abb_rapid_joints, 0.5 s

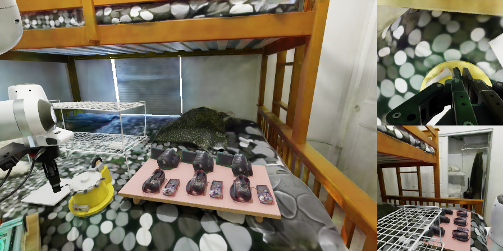R joints 92 -22 -52 -172 -47 153 80, 179 239 126, 3 0 -100, -8 100 0, 8. Camera 217 -471 509, 57 77 -30, 80 -60 -2
MoveAbsJ [92.5,-22.2,-52.0,-172.1,-46.9,153.4,80.3], vmax, fine, tool0;
g_MoveTo 7.7;

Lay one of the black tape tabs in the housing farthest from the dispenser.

MoveAbsJ [86.0,-37.2,-48.1,-171.8,-46.6,137.9,75.1], vmax, fine, tool0;
g_MoveTo 0.0;
